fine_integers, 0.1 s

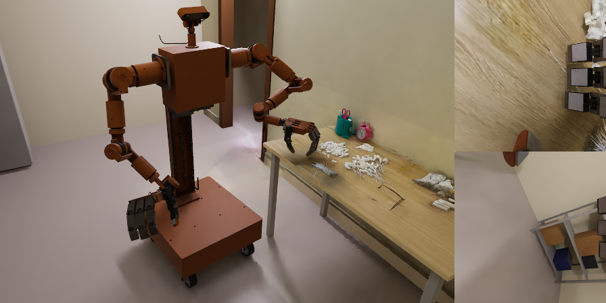R 505 -447 17, 58 15 -80, -16 98 6, 114, tips -129 -30 147, -226 -162 111, -205 -196 107, -176 -221 95. L 365 473 29, -8 -21 -97, 22 95 -22, 69, tips -135 55 132, -161 132 128, -139 161 122, -112 185 113. Base. Camera 1587 -909 987, -71 52 -47, 58 81 0
50533,-44659,1654,-1760,24973,1481,11400,-12887,-2974,14735,-22602,-16211,11146,-20501,-19571,10705,-17641,-22113,9487,36525,47305,2902,-3507,-30502,3424,6894,-13494,5505,13198,-16142,13189,12818,-13936,16120,12211,-11194,18485,11331,0,0,0

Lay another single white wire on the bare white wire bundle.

50532,-44654,1639,-1771,24991,1469,11400,-12892,-2985,14728,-22547,-16179,11193,-20500,-19570,10706,-17635,-22109,9494,32671,47010,2841,-3507,-30502,3424,6856,-13490,5516,13190,-16164,13207,12811,-13936,16116,12185,-11194,18485,11331,0,0,0
